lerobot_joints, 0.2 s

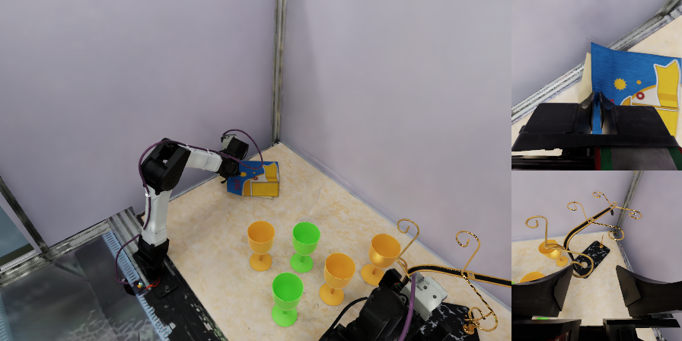R joints 3 57 58 -12 14 1, 352 -326 315, 96 -19 -20, -19 -98 3, 87. L joints 13 109 68 -5 -35 -29, 431 492 59, 41 69 -60, 84 -54 -4, 9. Camera -107 -362 1019, 45 57 -69, 78 -62 0
{"right_j1.pos": 3.4, "right_j2.pos": 57.1, "right_j3.pos": 58.1, "right_j4.pos": -12.4, "right_j5.pos": 14.4, "right_j6.pos": 1.0, "right_grip.pos": 100, "left_j1.pos": 13.0, "left_j2.pos": 109.0, "left_j3.pos": 68.1, "left_j4.pos": -5.4, "left_j5.pos": -35.3, "left_j6.pos": -28.7, "left_grip.pos": 10}

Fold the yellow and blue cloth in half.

{"right_j1.pos": 3.4, "right_j2.pos": 57.1, "right_j3.pos": 58.1, "right_j4.pos": -12.4, "right_j5.pos": 14.4, "right_j6.pos": 1.0, "right_grip.pos": 100, "left_j1.pos": 9.0, "left_j2.pos": 105.5, "left_j3.pos": 80.3, "left_j4.pos": -21.6, "left_j5.pos": -39.8, "left_j6.pos": -30.8, "left_grip.pos": 0}
